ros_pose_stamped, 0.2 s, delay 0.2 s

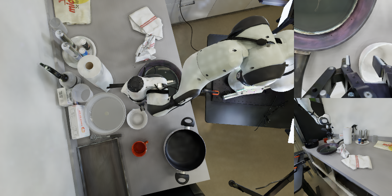R 597 197 135, -5 12 -99, -33 94 13, 46. Camera 554 298 1185, 1 -13 -99, -100 -8 0
pose: {position: {x: 0.5965, y: 0.1966, z: 0.1355}, orientation: {x: 0.169, y: -0.984, z: -0.062, w: 0.014}}
gripper: {position: 0.0462}

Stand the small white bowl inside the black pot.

pose: {position: {x: 0.6250, y: 0.2277, z: 0.1228}, orientation: {x: 0.163, y: -0.983, z: -0.089, w: 0.015}}
gripper: {position: 0.0461}
